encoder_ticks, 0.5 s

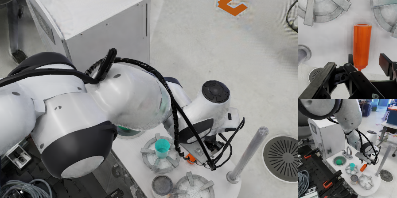R joints -8 77 3 -72 -4 152 -15, 687 -64 71, 3 2 -100, -19 98 1, 49. Camera 290 -349 1124, 29 43 -86, 83 -56 0
1954,2927,2077,1231,1997,3772,1876,49

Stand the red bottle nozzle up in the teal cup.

1955,3013,2077,1336,1997,3745,1873,49
